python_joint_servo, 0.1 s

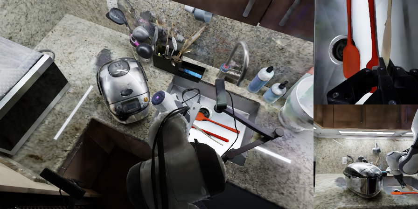R joints -4 39 -29 -118 -23 147 -29, 431 -375 -7, -31 -40 -86, -38 88 -27, 4. Camera 245 -1 1008, 34 -27 -90, -62 -78 0
arm.servo_j([-0.064, 0.683, -0.510, -2.054, -0.402, 2.559, -0.500])
arm.gripper.move(0.004)

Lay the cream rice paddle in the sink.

arm.servo_j([-0.096, 0.796, -0.485, -1.998, -0.407, 2.560, -0.517])
arm.gripper.move(0.000)
